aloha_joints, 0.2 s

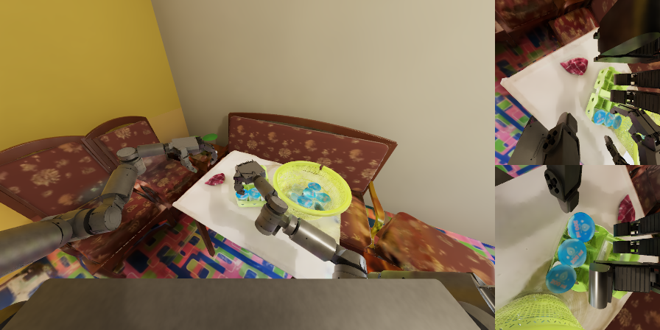R joints -75 117 -148 74 -61 -46 -128, 530 14 149, -3 14 -99, -99 14 5, 75, tips -59 -50 146, -81 -136 145, -56 -155 143, -6 -90 64. L joints -137 -77 -100 48 -86 -81 -98, 587 220 234, -22 -14 -96, 78 -62 -9, 78, tips -58 69 138, -73 153 129, -54 185 130, -11 105 32. Torso joints 33. Base. Camera 55 -2 664, 78 0 -63, 0 -100 1
[-2.393, -1.342, -1.744, 0.839, -1.495, -1.416, -1.707, 0.60, -0.058, 0.069, 0.138, -0.073, 0.153, 0.129, -0.054, 0.185, 0.130, -0.011, 0.105, 0.032, -1.314, 2.051, -2.580, 1.291, -1.056, -0.807, -2.230, 0.60, -0.059, -0.050, 0.146, -0.081, -0.136, 0.145, -0.056, -0.155, 0.143, -0.006, -0.090, 0.064, 0.033, 0.000, 0.000, 0.000]

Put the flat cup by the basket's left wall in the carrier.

[-2.393, -1.342, -1.744, 0.839, -1.495, -1.416, -1.707, 0.62, -0.058, 0.070, 0.137, -0.072, 0.152, 0.129, -0.053, 0.184, 0.130, -0.011, 0.105, 0.032, -1.305, 2.047, -2.589, 1.334, -1.015, -0.837, -2.271, 0.63, -0.059, -0.051, 0.145, -0.080, -0.136, 0.145, -0.056, -0.154, 0.142, -0.006, -0.090, 0.064, 0.033, 0.000, 0.000, 0.000]
